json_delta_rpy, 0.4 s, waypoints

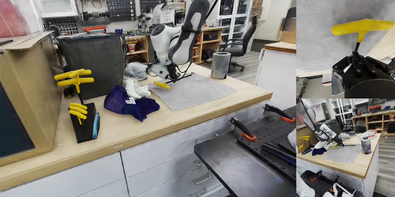R 638 84 29, 27 -44 -86, 96 23 19, 10. Camera -104 561 374, 82 -33 -47, -40 -91 -6

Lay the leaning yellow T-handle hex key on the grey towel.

{"arm": {"position": {"x": -4.4, "y": 0.6, "z": -0.4}, "rotation": {"roll": 0.3, "pitch": 0.3, "yaw": 0.1}, "grip": 0.00}}
